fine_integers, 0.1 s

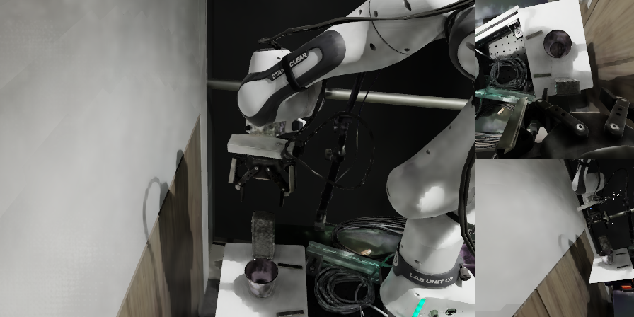R 351 -106 215, 1 29 -96, 99 -16 -4, 88. Camera 311 770 976, 9 -80 -59, -99 -11 0
35076,-10643,21485,-22201,-18841,-2863,8780

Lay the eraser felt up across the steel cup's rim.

34557,-13412,18812,-19712,-17189,-5881,8750
